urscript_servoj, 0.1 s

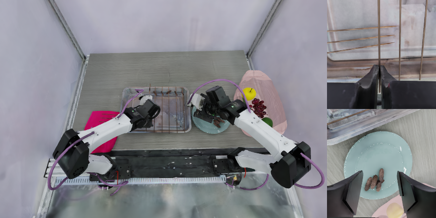R joints 29 64 50 -40 -3 -41, 250 -180 140, 48 33 -81, 85 -38 35, 60. L joints -47 79 51 -36 -21 -37, 229 117 87, 53 -6 -85, -10 -99 1, 2. Camera -154 37 941, 47 -1 -88, -5 -100 -1
servoj([0.5056, 1.1182, 0.8763, -0.7047, -0.0530, -0.7167]) # right
rq_move(78) # right
servoj([-0.8261, 1.3865, 0.8968, -0.6369, -0.3626, -0.6463]) # left
rq_move(250) # left

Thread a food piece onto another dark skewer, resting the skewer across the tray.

servoj([0.3108, 1.0912, 0.8172, -0.7874, -0.2179, -0.6836]) # right
servoj([-0.8282, 1.4367, 0.8452, -0.5601, -0.4031, -0.6899]) # left
rq_move(255) # left
